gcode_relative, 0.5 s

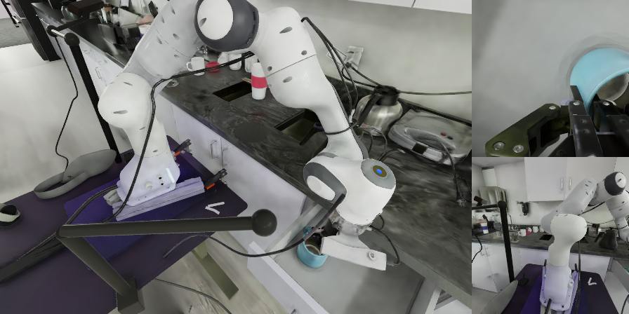R 234 -569 -109, 0 3 -100, -51 86 2, 10. Camera -181 -624 549, 50 56 -67, 74 -67 0

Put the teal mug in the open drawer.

G91 G1 X0.0 Y0.0 Z0.0 A0.0 B0.0 C0.0 S0.0
